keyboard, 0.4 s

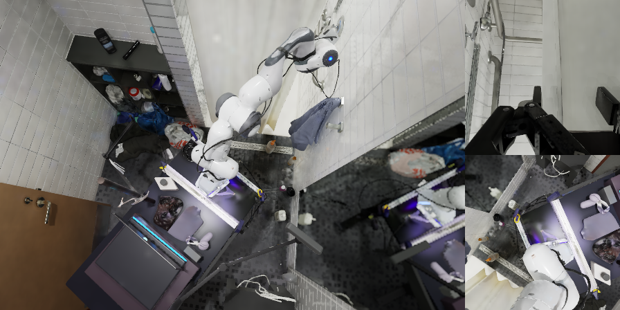R 399 1134 953, -1 60 80, -100 -1 -1, 57. Camera 2084, 0 96 27, 100 0 0

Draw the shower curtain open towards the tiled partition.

> f2 w3 x40
